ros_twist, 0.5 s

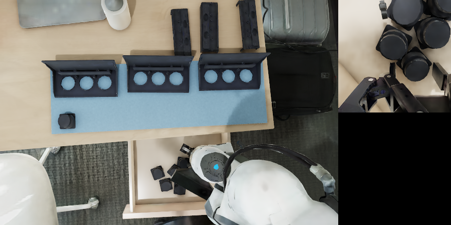R 416 84 -203, 0 -1 -100, 68 73 -1, 57. Camera 525 199 793, 6 -6 -100, -24 -97 4

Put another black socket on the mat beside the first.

twist: {linear: {x: 0.000, y: 0.000, z: 0.001}, angular: {x: 0.01, y: 0.00, z: -0.01}}
gripper: {position: 0.057}
